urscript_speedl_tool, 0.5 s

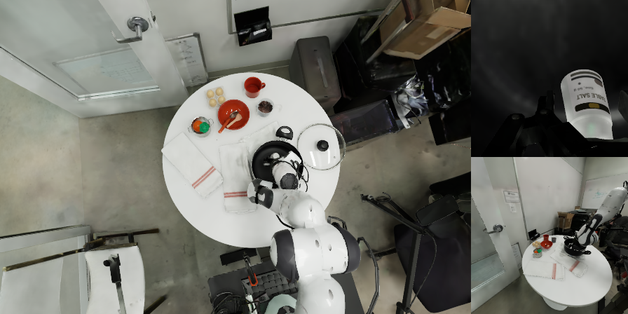R 187 1247 208, -1 91 41, -100 0 -1, 64. Camera 1287, -1 99 17, 100 1 0

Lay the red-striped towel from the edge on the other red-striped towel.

speedl(in_tool([-0.053, 0.002, -0.125, 0.04, 0.10, 0.23]), a=5)
rq_move(71)
